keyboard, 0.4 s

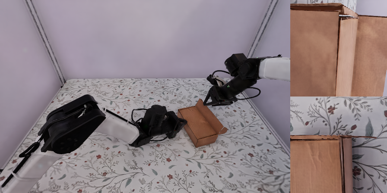R 276 457 492, -41 88 26, 90 35 25, 46. L 165 521 445, 86 26 44, 23 -97 12, 0. Camera 578, -1 64 77, 100 2 0

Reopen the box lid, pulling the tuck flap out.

R> a1 f2 s1 l1 x1
